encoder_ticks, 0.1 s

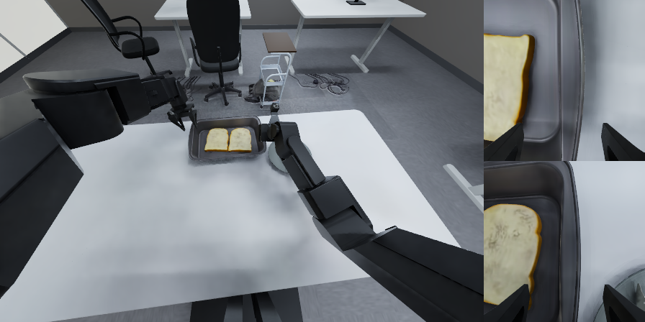R joints -20 6 28 -90 -18 -23 65, 613 -82 97, 60 19 -78, 12 -98 -15, 56. L joints 70 -22 -97 31 -72 -10 83, 661 264 90, -32 -19 -93, -10 98 -17, 58. Torso joints 60. Base. Camera 215 27 562, 49 -1 -87, -1 -100 0
1820,2121,2366,1021,1843,1782,2786,56,2847,1796,939,2404,1234,1934,2997,58,60,0,0,2048

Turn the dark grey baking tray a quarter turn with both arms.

1830,2111,2368,1069,1835,1793,2742,57,2820,1830,915,2335,1268,1972,2979,59,60,0,0,2048
